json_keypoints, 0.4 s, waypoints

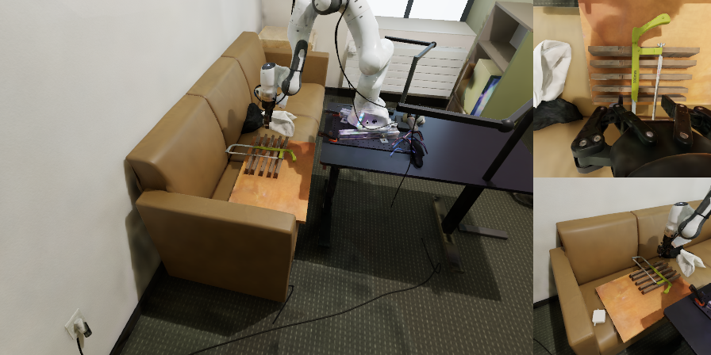R 496 13 271, 0 -2 -100, -5 100 -2, 70. Camera 151 1418 1197, 18 -71 -68, -97 -25 0
{"arm": {"points": [496.5, 15.3, 390.6, 498.2, -31.9, 271.3, 494.1, 58.4, 269.8]}}

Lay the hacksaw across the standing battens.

{"arm": {"points": [495.2, 17.1, 391.1, 495.8, -28.9, 271.4, 493.2, 61.6, 270.8]}}
